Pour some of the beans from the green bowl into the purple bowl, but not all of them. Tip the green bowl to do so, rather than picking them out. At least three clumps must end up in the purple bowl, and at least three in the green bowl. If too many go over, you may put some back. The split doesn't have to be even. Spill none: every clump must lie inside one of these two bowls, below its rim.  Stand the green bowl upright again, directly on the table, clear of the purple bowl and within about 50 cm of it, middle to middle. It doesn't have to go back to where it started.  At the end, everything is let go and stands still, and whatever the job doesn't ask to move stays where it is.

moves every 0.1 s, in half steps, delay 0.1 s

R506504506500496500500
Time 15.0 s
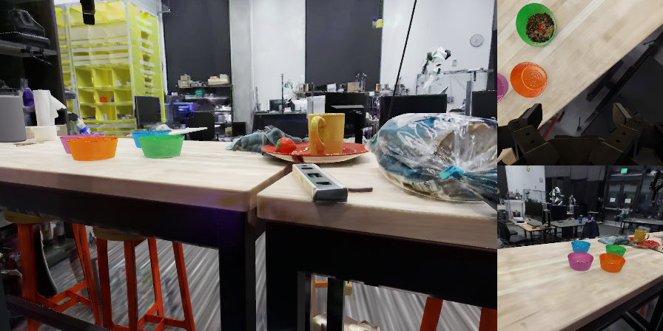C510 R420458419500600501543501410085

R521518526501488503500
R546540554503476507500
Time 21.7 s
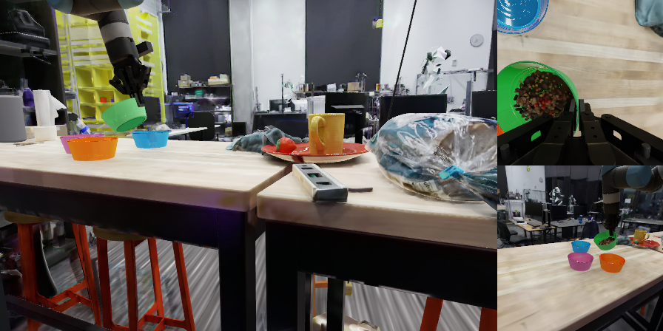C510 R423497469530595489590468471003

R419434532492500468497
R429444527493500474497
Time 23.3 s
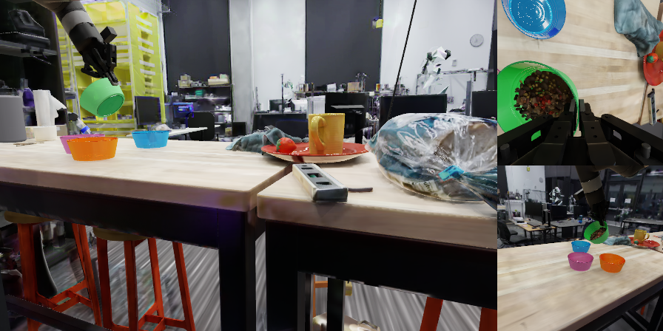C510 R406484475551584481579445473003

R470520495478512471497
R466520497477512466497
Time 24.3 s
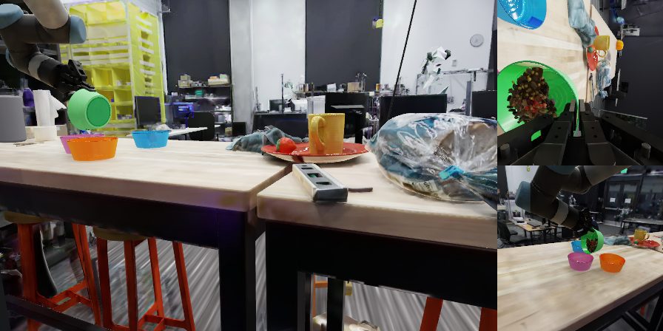C510 R388489479587534465533406489003

R476504515498490484497
R490504508500496493497
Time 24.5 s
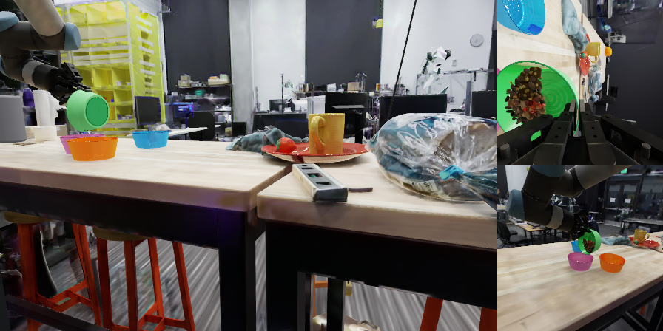C510 R385489481591528469526404492003

hold
hold
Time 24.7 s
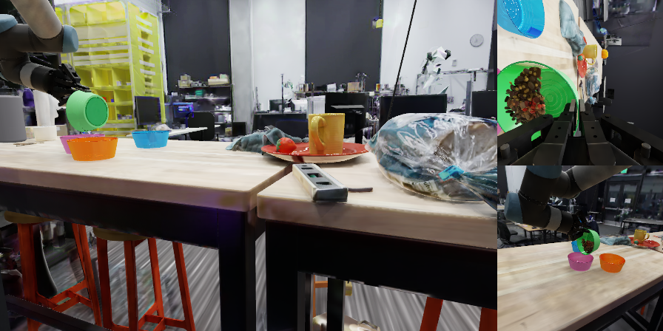C510 R384489482592526470524403492003

hold
hold
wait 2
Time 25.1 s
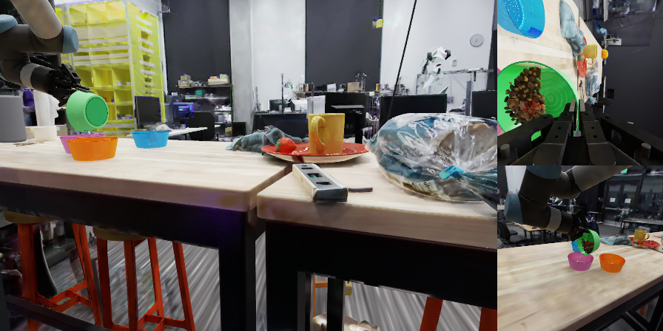C510 R384489482592526470524403492003

hold
hold
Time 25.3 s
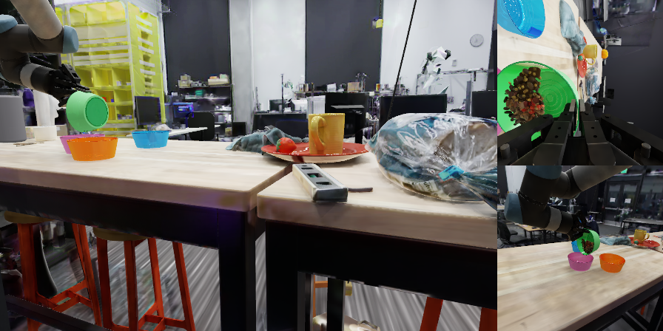C510 R384490482592526470524403492003

hold
R501498498494500487497
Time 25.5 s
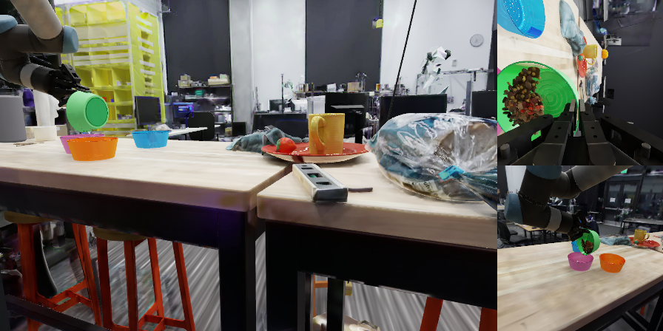C510 R384490482592526470524403492003

R501498498492500473497
R500500500498500492497
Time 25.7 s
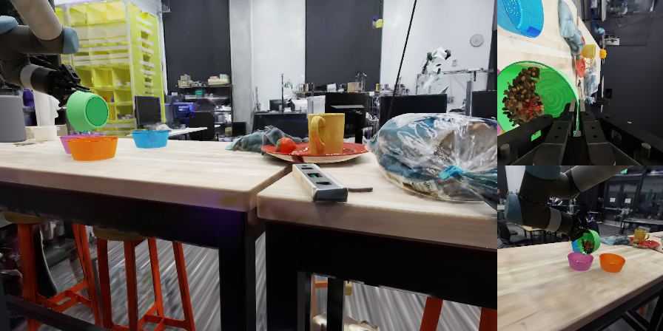C510 R384489482593521469520402494003

R497502501507500522497
R498500499510500533497
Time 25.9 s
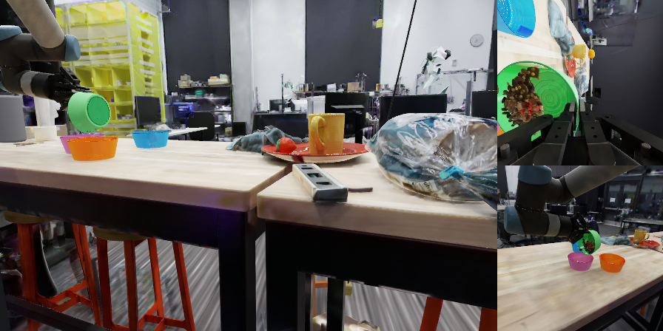C510 R384490482593519469518402494003

R500498500505500518497
hold
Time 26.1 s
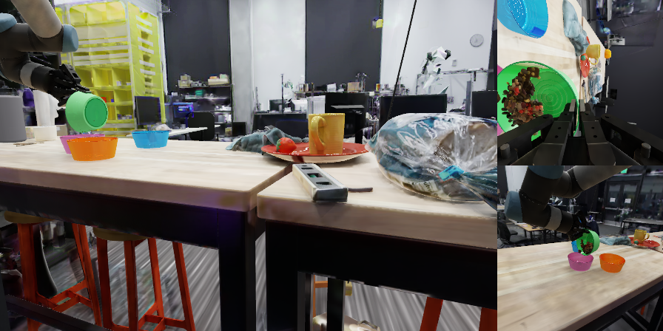C510 R384490482591529470527404491003

R501496498
R501496496
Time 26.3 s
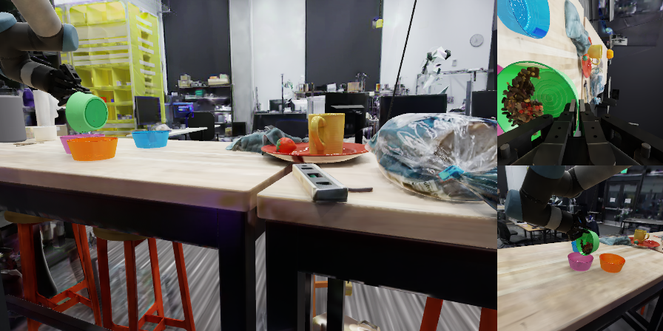C510 R384490482591530470528405491003

R501496496
hold
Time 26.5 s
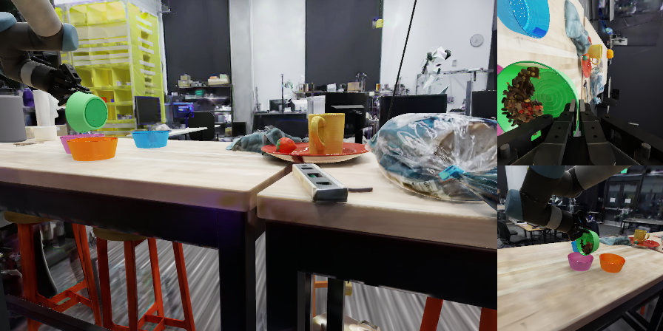C510 R384490482591530470528405491003

hold
hold
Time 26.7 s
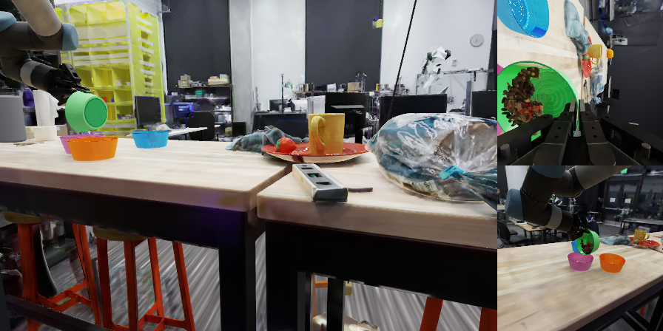C510 R384490482591530470528405491003

R506496499506500516497
R512494496511500531497
R518488495515500543497
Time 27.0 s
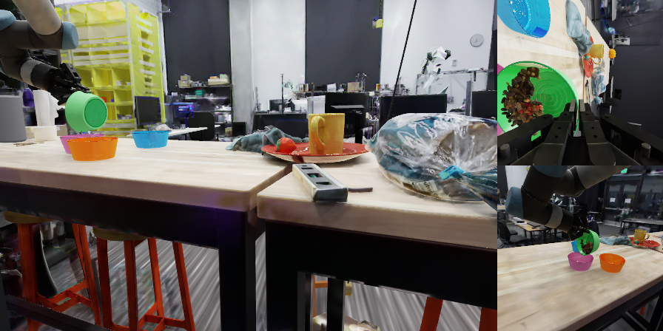C510 R385490481589535470533406489003

R519488493513500542497
R521486494514500540497
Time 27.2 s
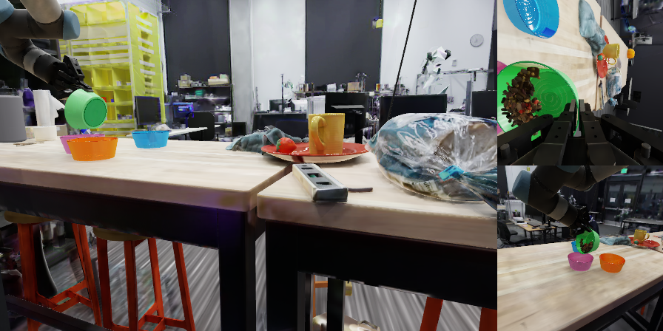C510 R386489481583548472545412485003

R522486493514500540497
R522484493514500540497
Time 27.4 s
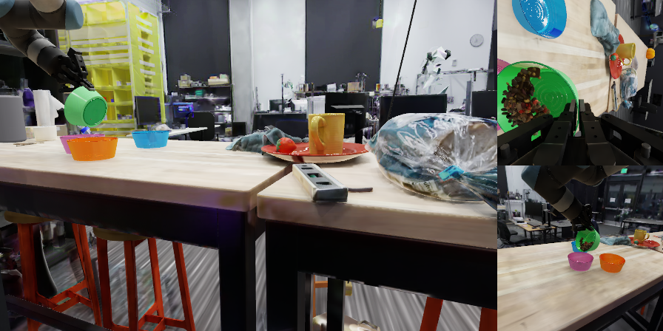C510 R388487480576559474556419481003

R523484491513500542497
R525484491513500542497
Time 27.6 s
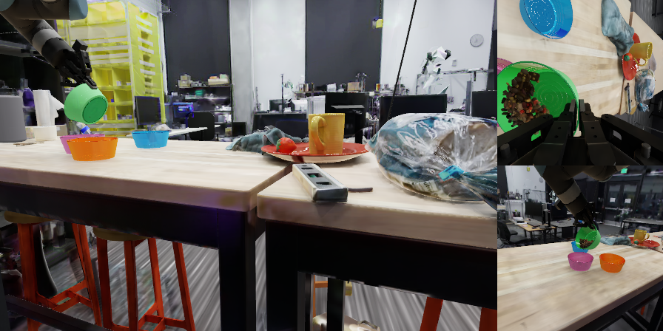C510 R390486480568570477566428478003

R527482492513500542497
R530480491514498540497
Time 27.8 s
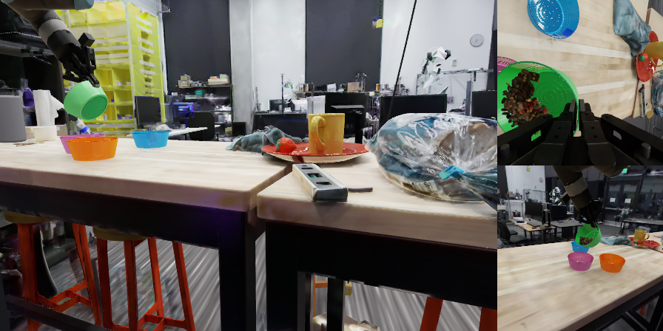C510 R392485479558579480575439475003

R530480491516498542497
R531478489516500542497
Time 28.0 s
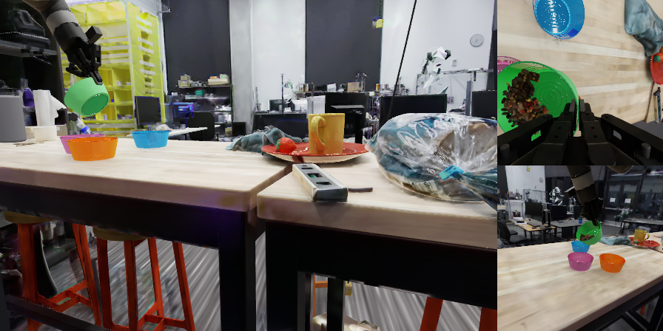C510 R395483478547587484582450473003

R531476489513500542497
R522484493507500526497
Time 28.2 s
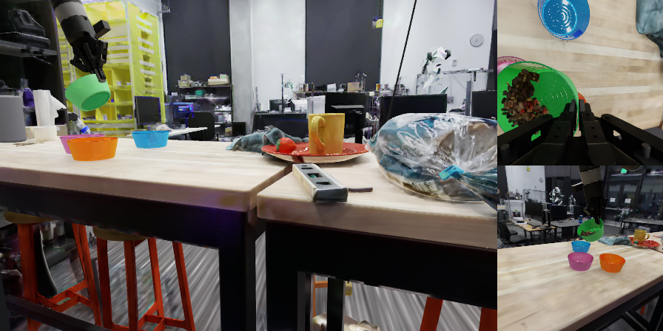C510 R398481477535593489588463471003

R511494498504500512497
hold
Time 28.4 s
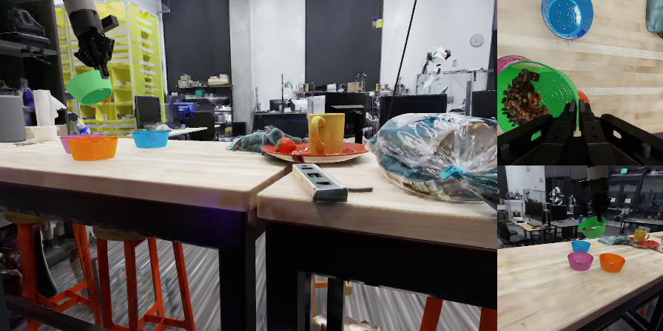C510 R400479476527596491591471470003

hold
hold
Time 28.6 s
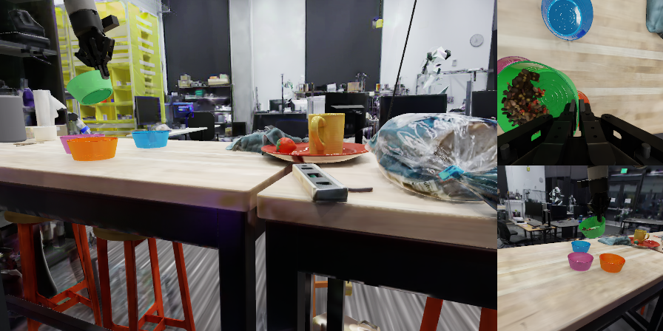C510 R400479477527596491591471470003

R513512499498500503497
R547542495497500512497
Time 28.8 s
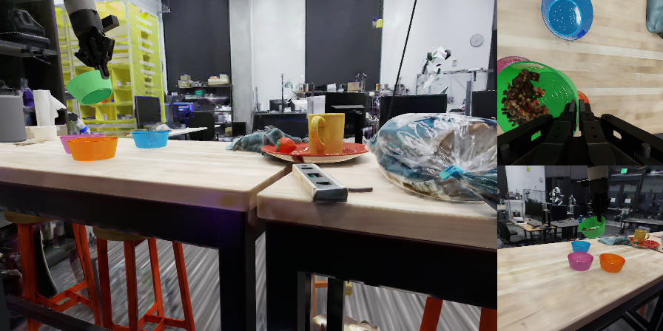C510 R400479477527596491591472470003

R596582489495500526497
R640618477498502539497
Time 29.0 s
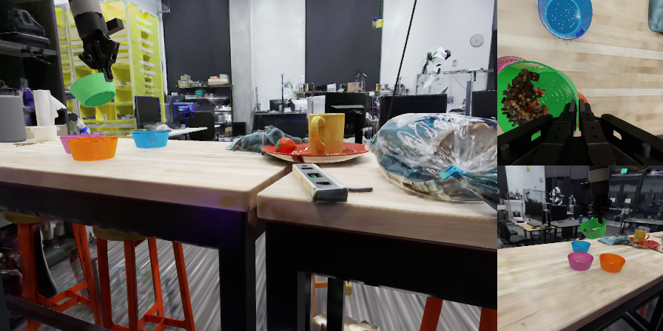C510 R404483476523597490592475470003

R663636464502502547497
R671638448510502550497
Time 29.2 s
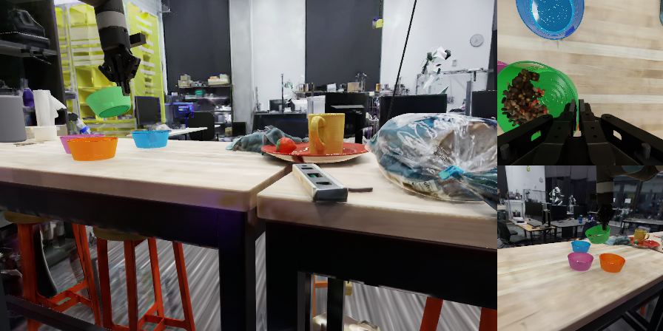C510 R417494474511599490594487470003

R663628438520502547497
R646608436525502538497
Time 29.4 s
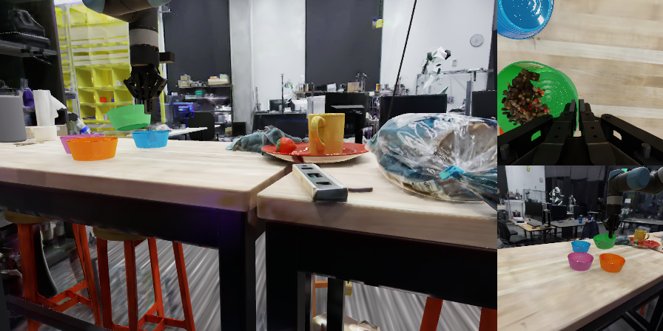C510 R433506469495600493595503469003

R612584443524502528497
R571552461518502517497
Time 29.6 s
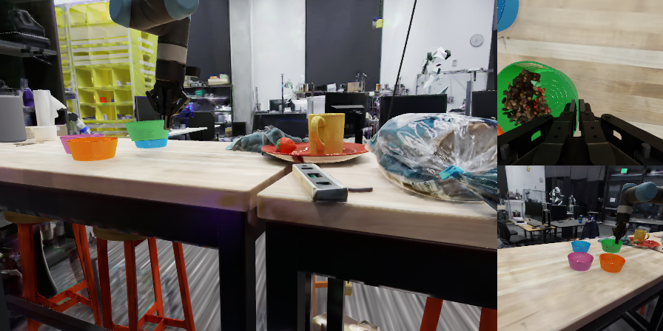C510 R446515463484599502594516469003

R530526479509502508497
R506510494
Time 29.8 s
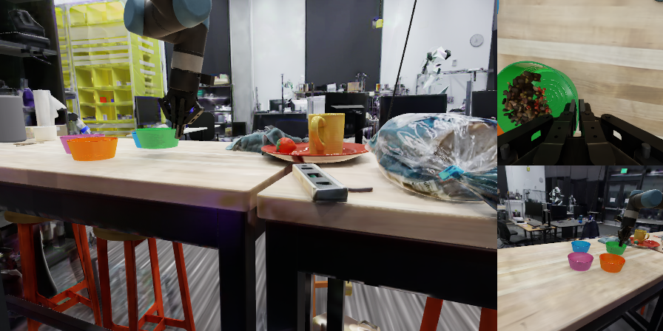C510 R452519460479598507593522469003

R498506499
R500504500
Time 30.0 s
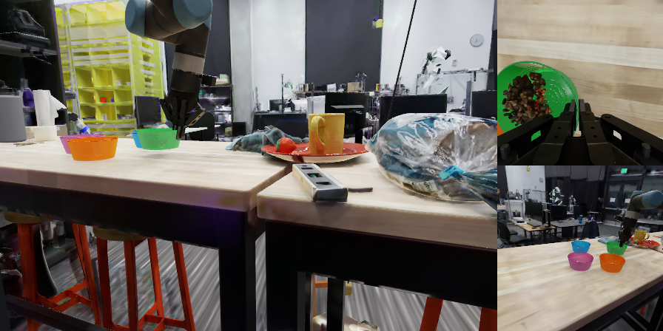C510 R452519460479597508592523469003

hold
hold
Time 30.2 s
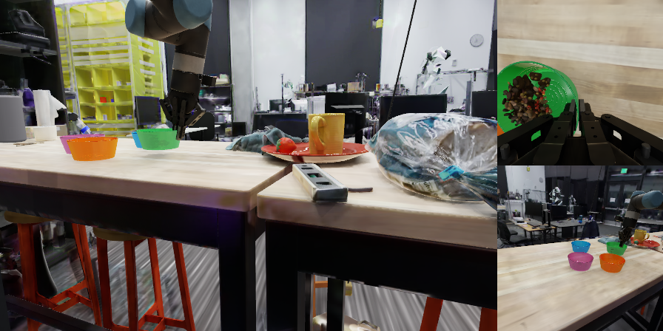C510 R452519460479597508592523469003

R500506500
R500508500
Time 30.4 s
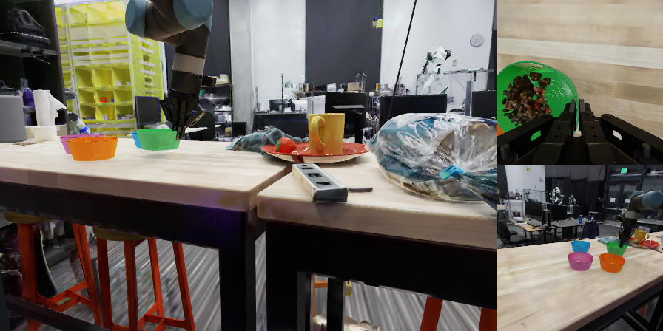C510 R452520460479597508592523469003

R500510500
R500510500
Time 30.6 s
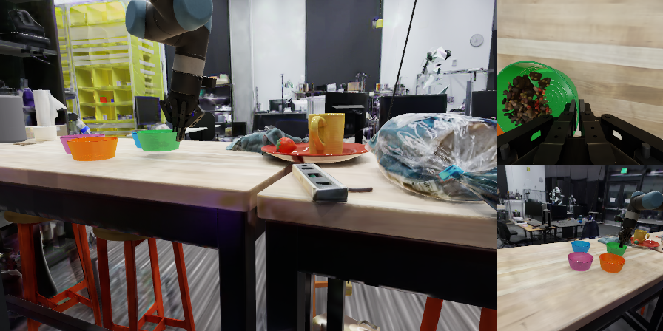C510 R452520460479597508592523469003

R500510500
R500508500
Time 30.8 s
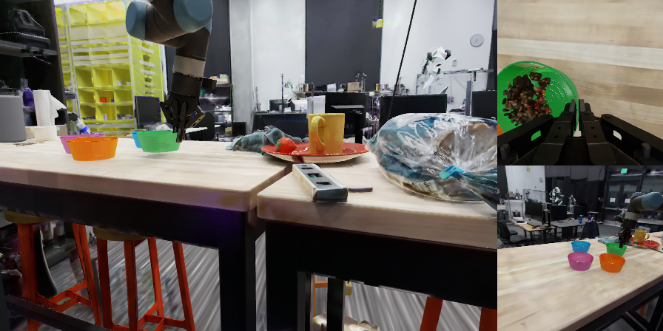C510 R452521460479597508592523469003

R500506500
R500506500
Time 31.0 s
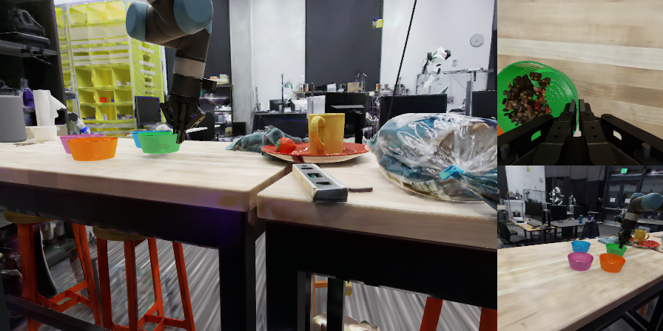C510 R452522460479597508592523469003

R498506499
R498508499
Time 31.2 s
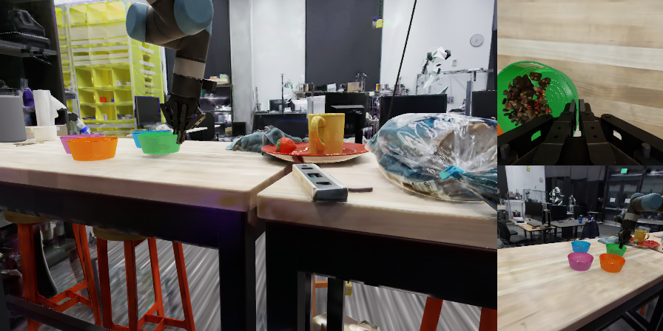C510 R452522460479597508592523469003

R498508499
R500508500
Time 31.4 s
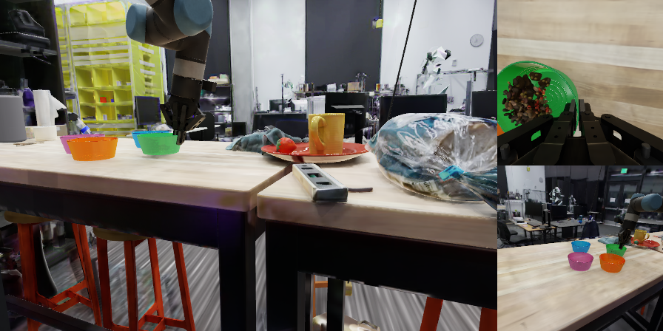C510 R452523460479597508592523469003

R500506500
R500506500
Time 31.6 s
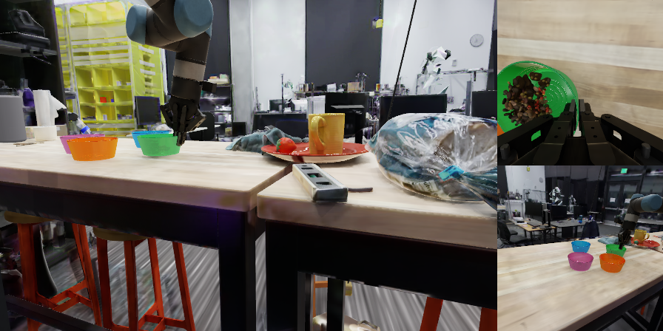C510 R452523460479597508592523469003

R498506499
R498508499
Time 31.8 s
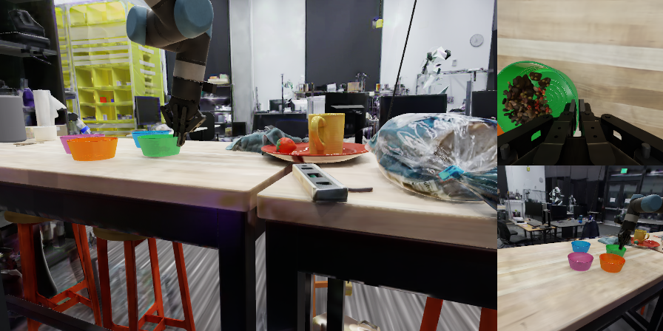C510 R452524460479597508592523469003

R498508499
R500504500
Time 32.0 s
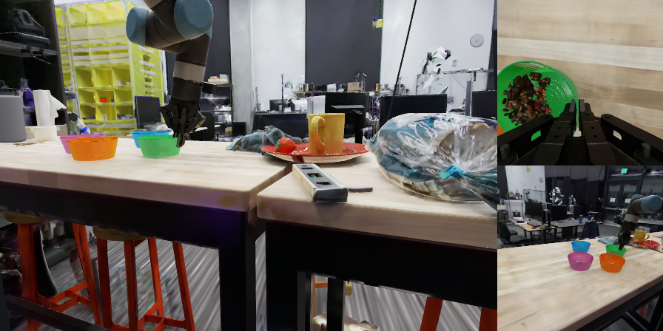C510 R452524460479597508592523469003

hold
hold
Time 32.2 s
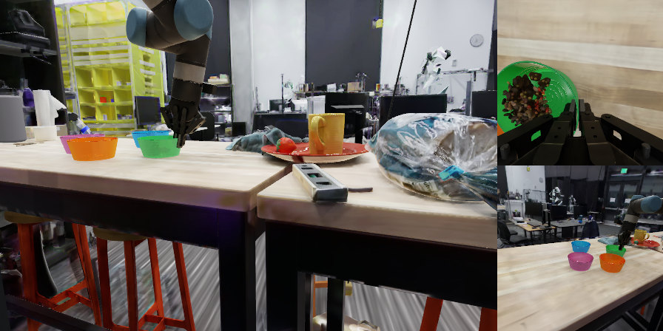C510 R452524460479597508592523469003

hold
R498502499499500502517
R498502499499500502517
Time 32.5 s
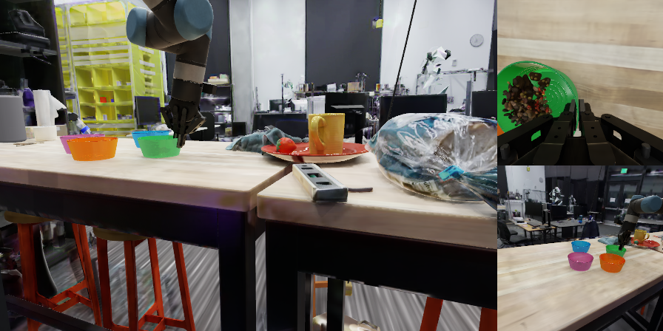C510 R452524460479597508592523469003

R504482498499500502528
R509460497500500500518
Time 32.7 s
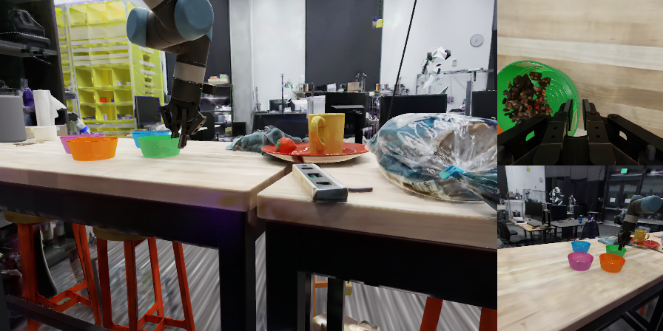C510 R452524460478597507592523469017

R515420496500500500523
R515396496501500498513
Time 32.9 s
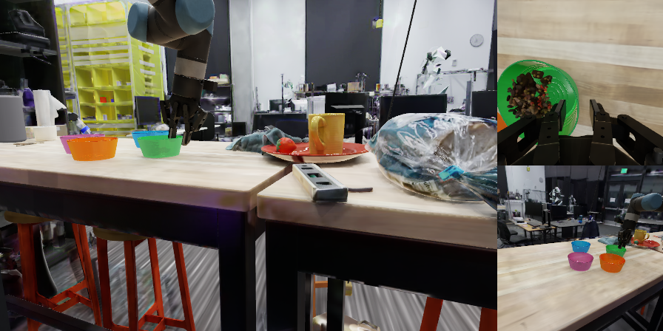C510 R453521459478597507592523469031

R513378499501500498523
R507380500501500498513
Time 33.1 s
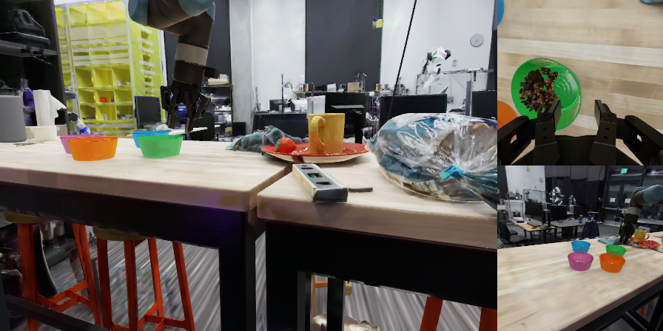C510 R454511459478597507592524469042

R503406502501500498517
R502430501501500498506
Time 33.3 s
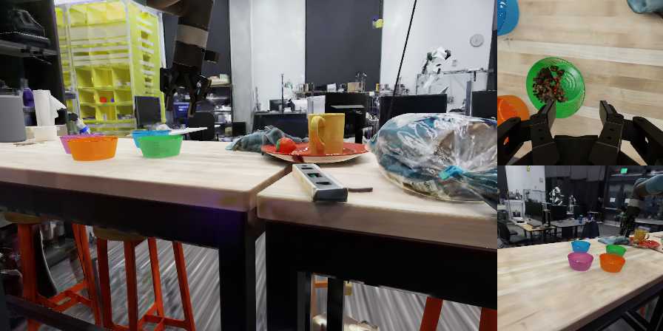C510 R454501459478597507592523469054

R500464500499500497505
R502480501
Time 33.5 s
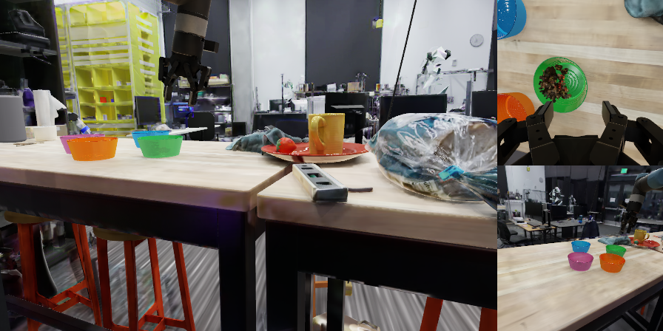C510 R454497459478597507592523469060

R501494503
R501494503
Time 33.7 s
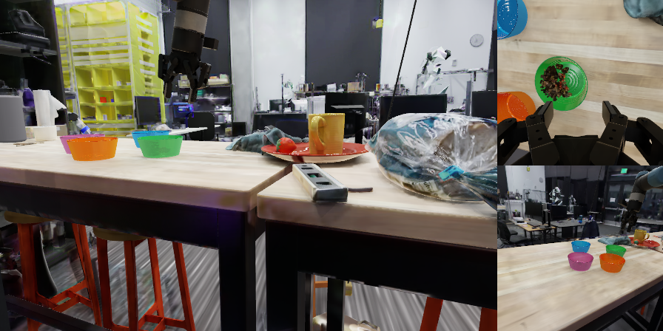C510 R454496459478597507592523469060

R501494503
R502494501
R500496500
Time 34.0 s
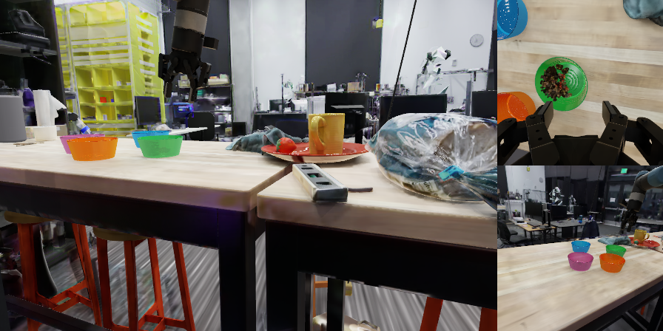C510 R454495459479597507592522469060

hold
hold
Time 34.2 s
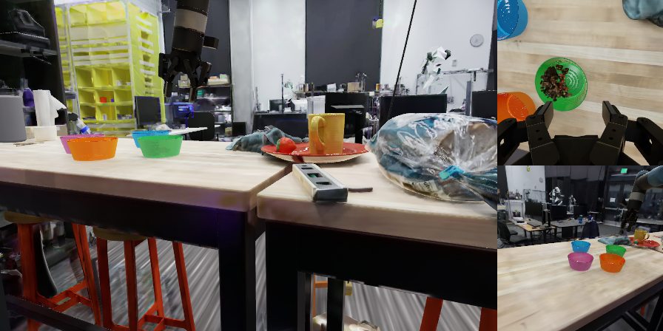C510 R454495459479597507592522469060

hold
hold
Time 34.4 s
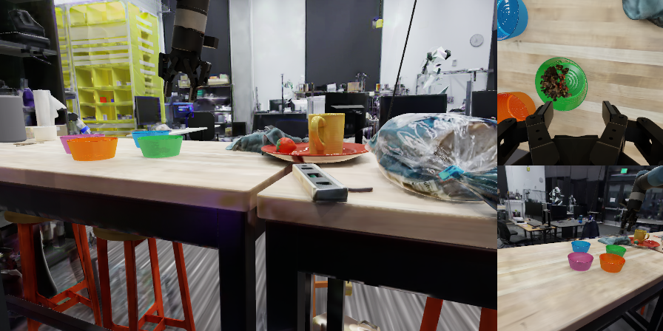C510 R454495459479597507593522469060

hold
hold
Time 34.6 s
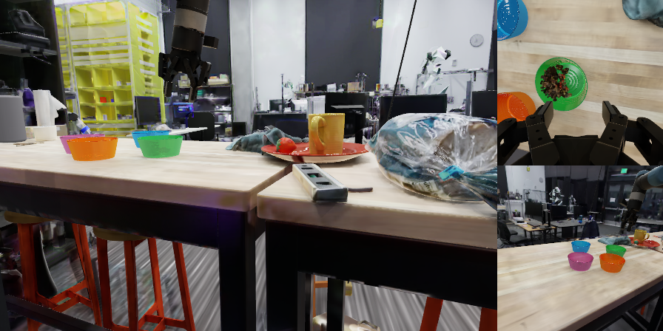C510 R454495459479598507593522469060

hold
hold
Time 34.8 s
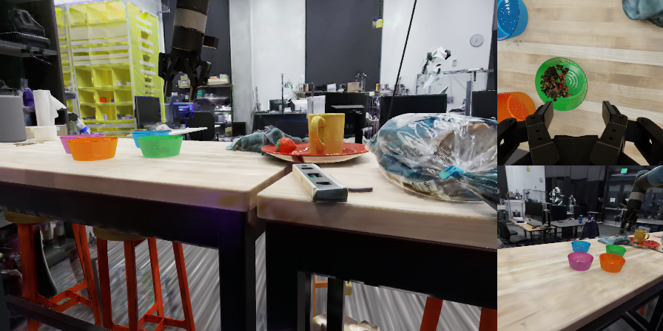C510 R454495459479598507593522469060

hold
hold
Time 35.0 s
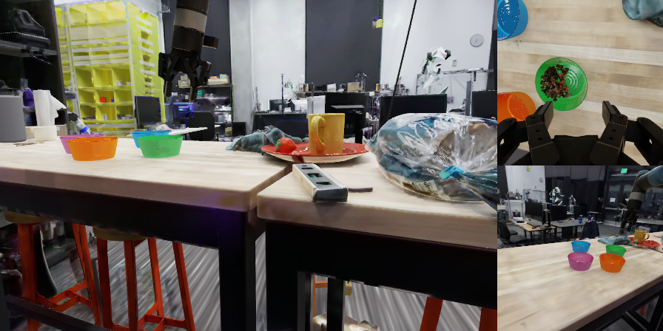C510 R454495459479598507593522469060

hold
hold
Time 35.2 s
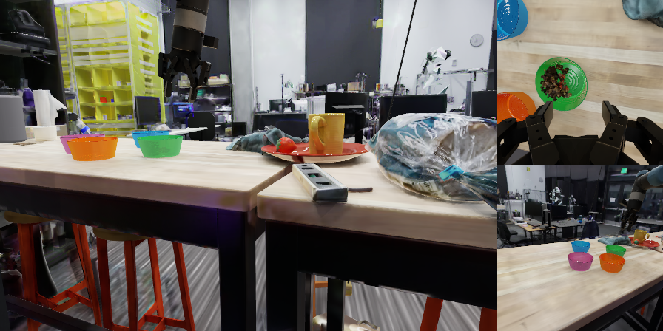C510 R454495459479598507593522469060

done
